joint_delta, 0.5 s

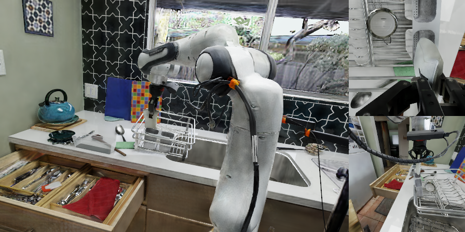R joints 7 1 -30 -103 5 112 -59, 563 -220 214, 13 0 -99, -55 84 -7, 17. Camera -118 477 500, 59 -76 -28, -77 -63 10

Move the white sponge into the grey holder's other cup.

R500507500516485473510483
